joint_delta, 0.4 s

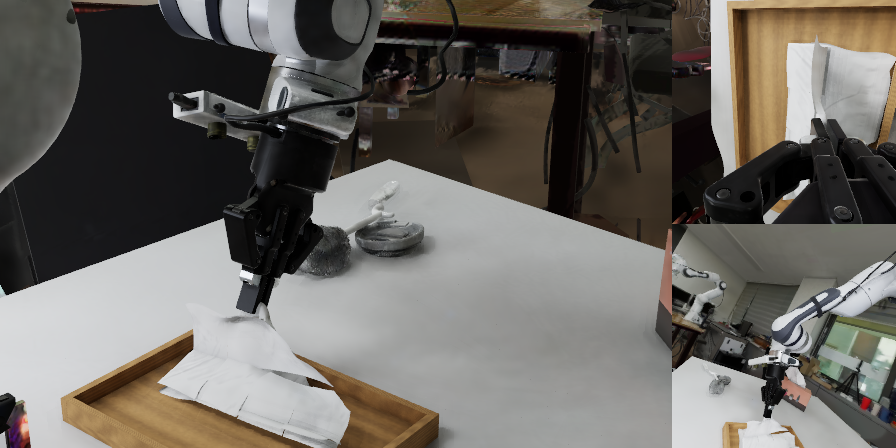R joints 31 41 -1 -105 11 120 100, 428 282 92, -45 -10 -89, 87 19 -46, 8. Camera -115 -493 578, 59 71 -40, 77 -64 0

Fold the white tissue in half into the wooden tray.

R493571499578496483487493
